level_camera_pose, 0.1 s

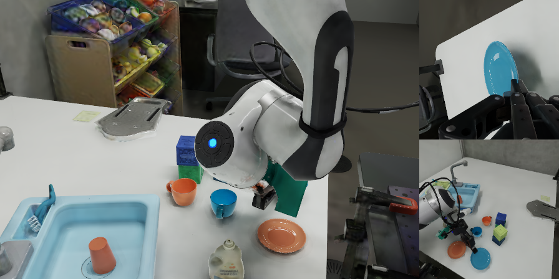R 152 512 688, 43 67 61, -35 75 -57, 2. Camera 569, 0 50 87, 100 0 0
R538628422543567561465575443002

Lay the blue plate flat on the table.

R536631425541564564465577446000
